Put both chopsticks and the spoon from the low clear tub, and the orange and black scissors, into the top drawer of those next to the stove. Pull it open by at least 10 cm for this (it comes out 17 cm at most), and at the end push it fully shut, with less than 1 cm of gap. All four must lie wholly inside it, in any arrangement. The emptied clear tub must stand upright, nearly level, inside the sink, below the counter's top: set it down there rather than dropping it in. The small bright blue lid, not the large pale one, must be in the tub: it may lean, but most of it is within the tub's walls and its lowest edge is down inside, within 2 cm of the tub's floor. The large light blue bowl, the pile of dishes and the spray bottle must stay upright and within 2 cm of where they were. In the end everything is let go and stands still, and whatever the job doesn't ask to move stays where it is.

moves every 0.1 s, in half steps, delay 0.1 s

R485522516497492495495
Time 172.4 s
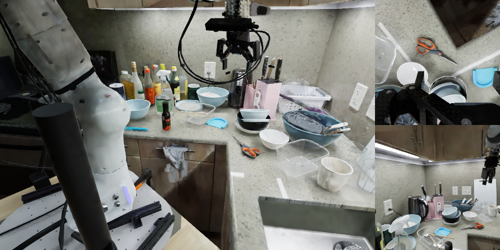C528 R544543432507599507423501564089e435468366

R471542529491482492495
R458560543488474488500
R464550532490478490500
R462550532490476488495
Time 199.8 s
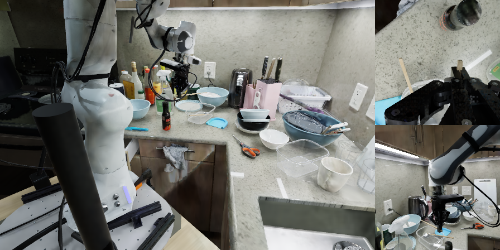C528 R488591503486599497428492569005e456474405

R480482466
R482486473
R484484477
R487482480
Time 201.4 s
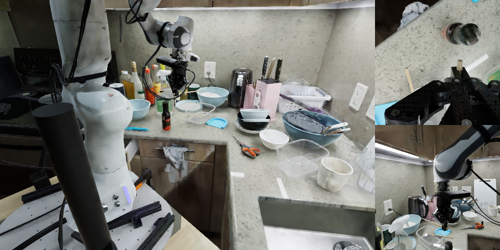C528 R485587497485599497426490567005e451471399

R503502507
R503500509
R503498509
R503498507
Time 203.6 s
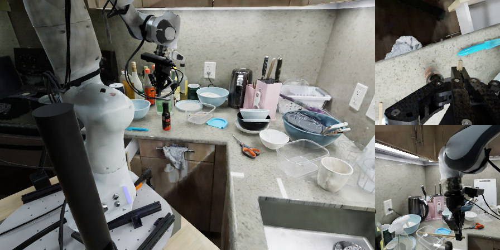C528 R463582480477597487410484540005e438468386

R445496407493478503495
R441500398491476505495
R452500412493480503495
R455504409491482503495
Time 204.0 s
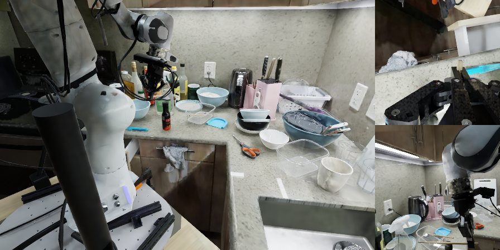C528 R457582471477595481406483531005e434467381

R458510403491482503495
R455514395489480504495
R465512411491484503495
R465514409489484502495
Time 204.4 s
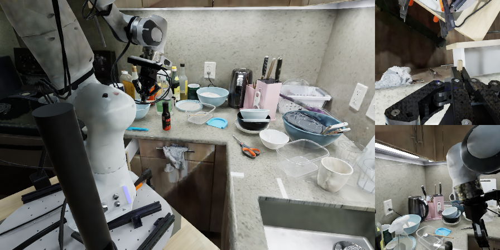C528 R450584459477593473404482521005e430467375

R466518405487482502495
R463522396486480502495
R473518412488484500495
R473522410486484500495
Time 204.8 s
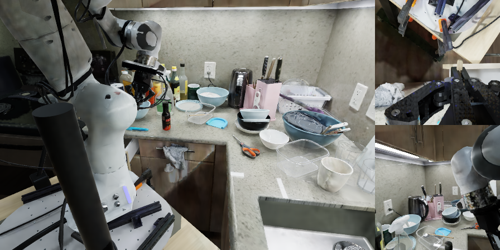C528 R444587449477591464403480513005e428468372

R473526408482482499495
R469534399478480498495
R478528417482482497495
R473534422478480496495
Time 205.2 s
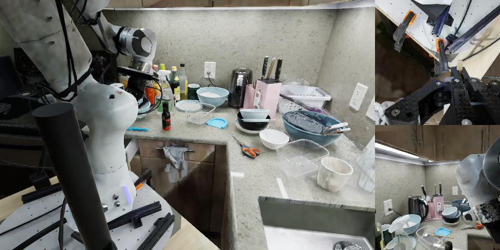C528 R439591438478587455403479507005e428468370

R468540425474478497495e498500522
R464546427472478499495e505498539
R457560442470480499495
R455570458472482499495
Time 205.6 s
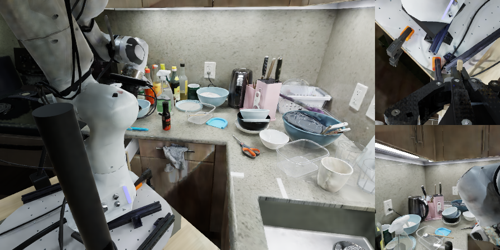C528 R433596429483581444402479500005e428468373

R450580473472484497495
R464564486478490496495
R468566509489496494495
R473570528497500491495
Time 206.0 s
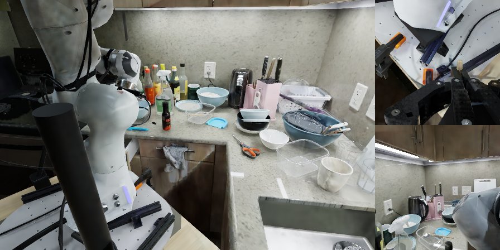C528 R426606425486574434403476494005e433468386

R471578540504502489495
R476562530502500490495
R478564535506502489495
R482568544512504488495
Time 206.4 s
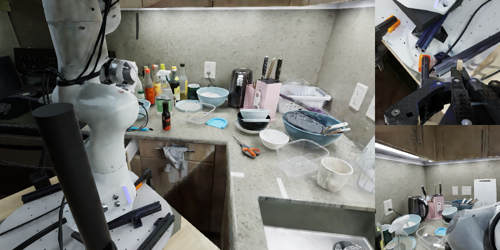C528 R422615430487575436403478494005e438470398

R485570550517506487495
R482570554519508487495
R481570560520510487495
R485558550517508487495
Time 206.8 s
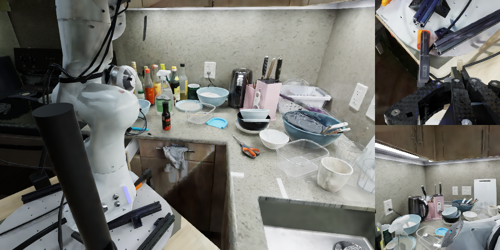C528 R419623437487581442402481495005e441473405

R486556556517508487495
R485556562519508487495
R489544549514508488495
R487544551514508488495
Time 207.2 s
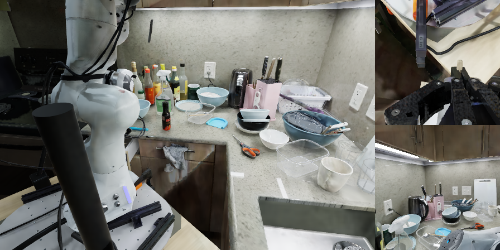C528 R416632447489587452401485497005e444476413

R486546556517508487495
R478550565522510488495
R470554568524512488495
R464554555526512490495
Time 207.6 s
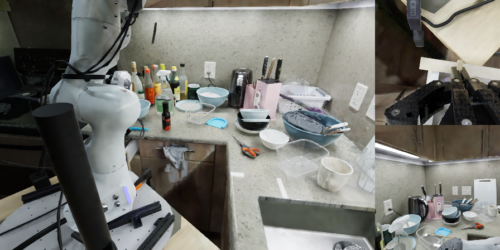C528 R414638456490592462401489499005e444480420

R460554544528512493495
R457552527529512497495
R455548514529512499495
R453544500528512501495
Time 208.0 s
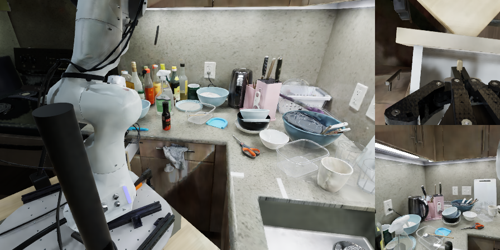C528 R407646464490597476401490503005e442485426

R450540493530512505495
R440536494527512509495
R434534495526512513495
R433530500520510512495
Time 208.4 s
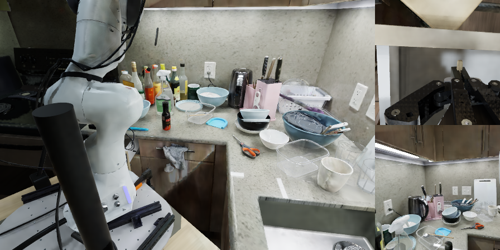C528 R398652466485598491401485507005e438489431

R440528506516508511495
R448524507510508510495
R466516508507506507495
R476520510506506503495
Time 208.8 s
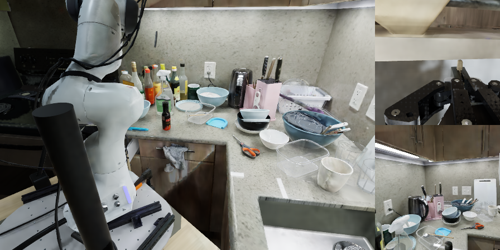C528 R389656467478598500403478508005e435494436

R482522509
R483524505502504498495
R483522503503502496495
R485520503
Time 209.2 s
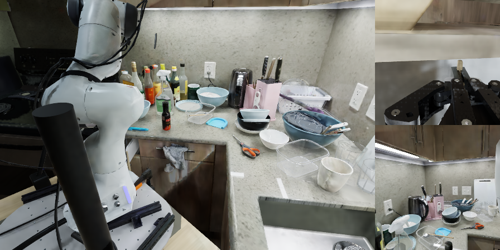C528 R387659469477597501403477508005e433497439

R487518504503504496495
R487518504503504496495
R491516503503504496495
R494512501
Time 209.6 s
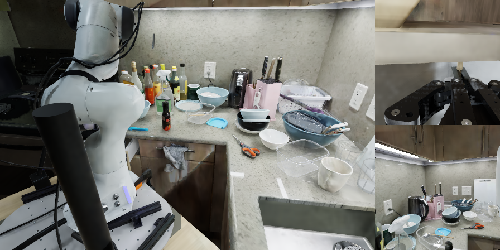C528 R386661470479598502403478507005e429500440

R496506499
hold
hold
hold
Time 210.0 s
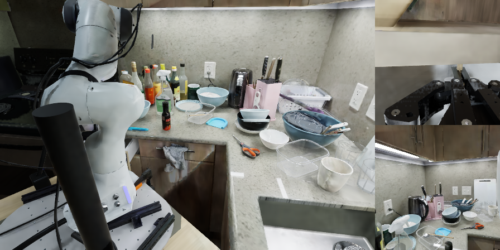C528 R385663470479598502403479507005e428501441

R497498495
R497498495
R499498496
R503498496
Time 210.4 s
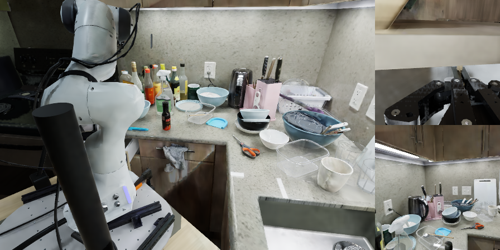C528 R384663470480598503403479509005e426501440

R505498497
R505498497
R503498496
R503498496
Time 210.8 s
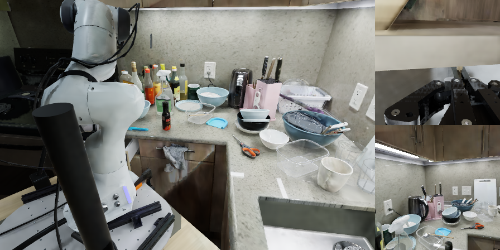C528 R385663470480598503403480509005e426501440

R502498498
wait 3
R500496500502500500514
R500496500502500500512
R502498500500500500512
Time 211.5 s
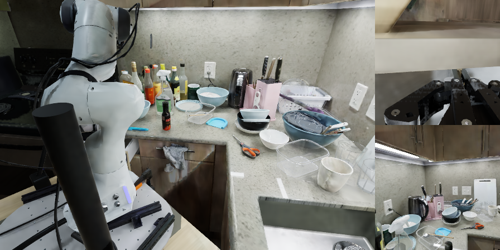C528 R385663470480598504403479509010e426501440

R502498498
hold
hold
hold
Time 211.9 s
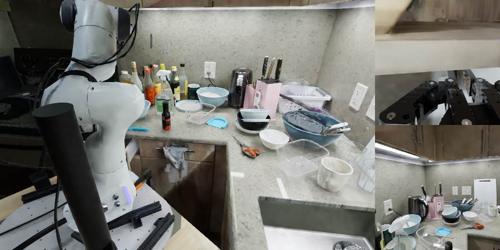C528 R385663470479598504403479509018e426501440

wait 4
R507470497
R511440496
R519416497
R523400496
R536398494501500496500
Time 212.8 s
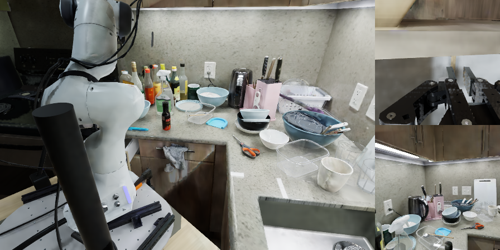C528 R386656470479598504403479510018e429495436

R542400493501500494500
R550406493502500490500
R556408496502500488500
R565408499502502486500
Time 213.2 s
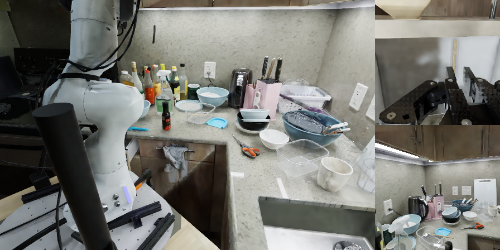C528 R392643470482598504402481511018e435484425

R573406503502502486500
R586404505503504484500
R598402507503504482500
R610398509503506482505
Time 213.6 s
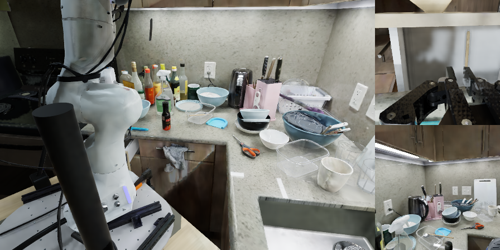C528 R403631471488599504402488514018e437475409

R618396510503506484505
R624394513502506486507
R625394516502508486500
R629396518502508490506
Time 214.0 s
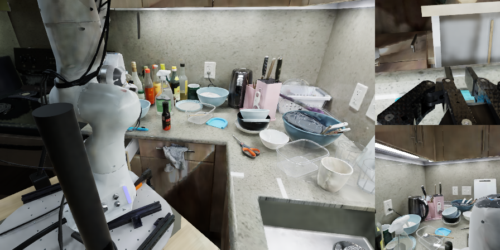C528 R418619472495600504402494519023e434469393

R631400519501510492500
R630402523499510496507
R627404528498510498500
R614414534496508499505
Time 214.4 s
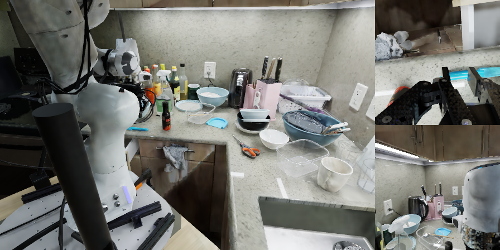C528 R439606472500600503403499526030e430467379

R601426536496506501500
R593438537496504501500
R567456534
R571462535496502501500
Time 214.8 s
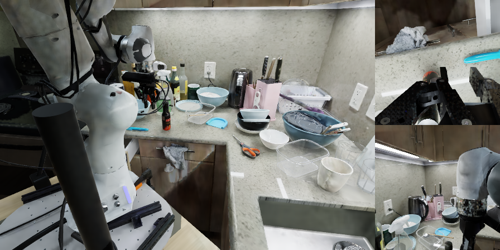C528 R456594475500600502405499533035e430467375

R575464537494504501500
R588462542491506503500
R574472541493504503500
R581482547491504505500
